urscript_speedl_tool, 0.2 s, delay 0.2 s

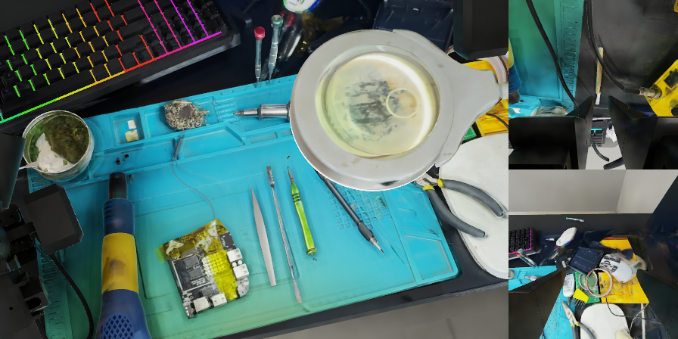R 257 545 460, -12 66 75, 99 0 16, 86. L -272 730 281, -19 91 37, -90 -2 -43, 17. Camera 792, 0 89 45, 100 -1 0

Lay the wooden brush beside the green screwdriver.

speedl(in_tool([0.000, 0.000, 0.000, 0.00, 0.00, 0.00]), a=5) # right
rq_move(0) # right
speedl(in_tool([0.001, -0.007, 0.048, -0.15, 0.11, 0.09]), a=5) # left
rq_move(205) # left
